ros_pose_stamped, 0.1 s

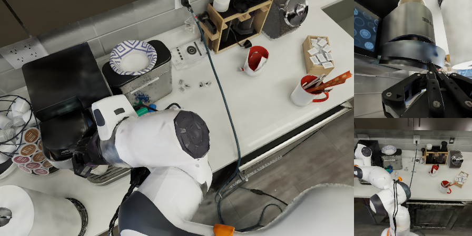R 595 477 366, 46 61 -64, -79 61 2, 0. Camera 334 342 902, 39 -19 -90, -43 -90 0
pose: {position: {x: 0.5954, y: 0.4772, z: 0.3663}, orientation: {x: -0.394, y: 0.816, z: 0.196, w: 0.375}}
gripper: {position: 0.0001}

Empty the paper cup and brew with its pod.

pose: {position: {x: 0.5851, y: 0.4674, z: 0.3445}, orientation: {x: -0.396, y: 0.817, z: 0.186, w: 0.377}}
gripper: {position: 0.0000}
